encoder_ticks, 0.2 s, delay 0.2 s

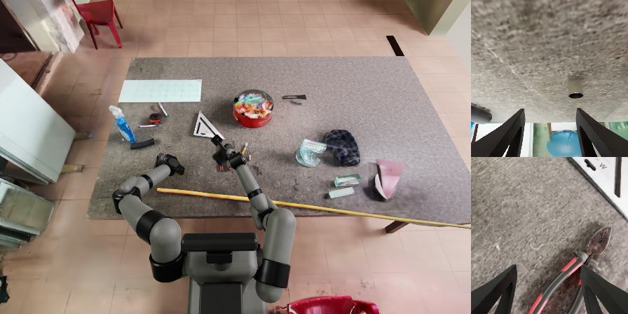R joints -14 -1 -23 -94 -17 55 -36, 585 34 89, 49 50 -71, 72 -70 0, 57. L joints -54 38 -73 -74 -42 35 -72, 512 341 64, 9 54 -84, -99 13 -2, 46. Camera -172 -29 1256, 53 -2 -84, -2 -100 1
1893,2041,1789,981,1858,2678,1641,57,1433,2481,1215,1206,1572,2442,1234,46

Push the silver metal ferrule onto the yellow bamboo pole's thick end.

1893,2041,1789,981,1858,2678,1641,58,1447,2531,1227,1200,1603,2466,1235,45
